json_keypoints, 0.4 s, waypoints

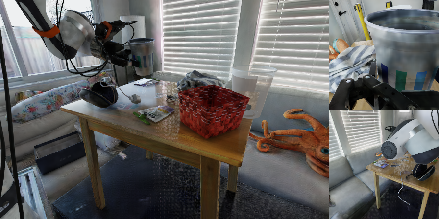R 505 119 141, 42 -88 -23, -90 -39 -18, 83. Camera 102 -429 226, 62 68 -39, 73 -68 -2
{"arm": {"points": [454.3, 224.5, 168.1, 551.6, 139.3, 150.1, 458.6, 99.1, 132.0]}}

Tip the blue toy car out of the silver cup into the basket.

{"arm": {"points": [475.3, 298.0, 122.9, 553.3, 196.2, 98.1, 453.1, 171.7, 98.1]}}
